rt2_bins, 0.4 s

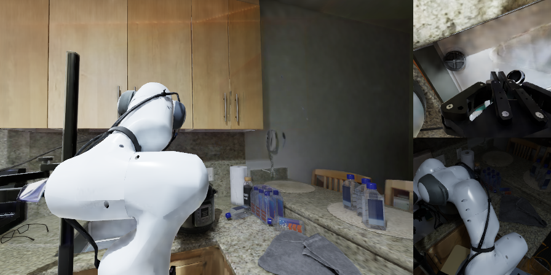R 195 642 88, -2 2 -100, -71 71 3, 6. Camera -81 -309 480, 61 79 4, 79 -61 -2

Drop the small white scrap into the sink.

0 129 129 104 127 128 128 255
